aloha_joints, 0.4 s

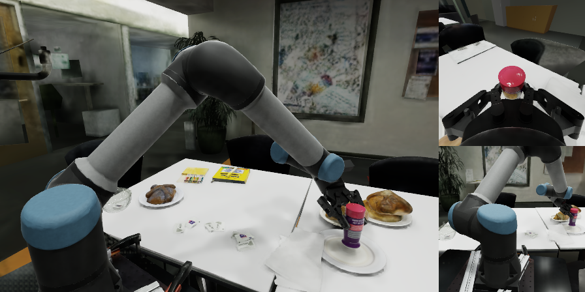R joints -210 -41 82 -120 -144 104, 557 -404 100, -51 -64 -57, -78 63 0, 47. Camera -164 -453 512, 79 55 -28, 57 -82 -2
[-3.673, -0.714, 1.433, -2.087, -2.517, 1.819, 0.56]

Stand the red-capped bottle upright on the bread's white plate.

[-3.672, -0.683, 1.438, -2.123, -2.516, 1.820, 0.08]
